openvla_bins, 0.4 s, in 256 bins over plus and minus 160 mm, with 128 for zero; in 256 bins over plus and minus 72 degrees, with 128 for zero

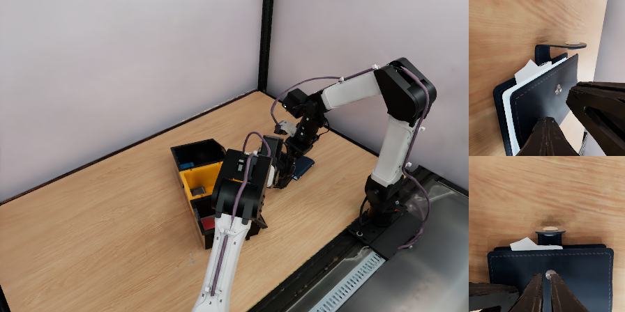R 190 4 1171, -20 64 74, 65 -48 59, 7. L 178 38 1153, 53 -3 85, 34 -91 -24, 0. Camera 796, 0 -77 -64

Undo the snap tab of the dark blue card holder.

113 121 139 133 124 132 0 128 128 128 128 128 128 1
